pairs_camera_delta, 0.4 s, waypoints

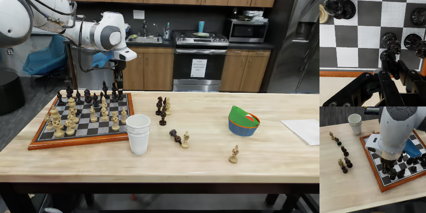R -190 -74 945, -3 85 52, -23 -51 83, 21. Camera 481, 3 -87 -49

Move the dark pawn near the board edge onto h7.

position x=+0 y=+3 z=+10 rotation rx=-1.6 ry=+1.3 rz=+0.7 grip=-21
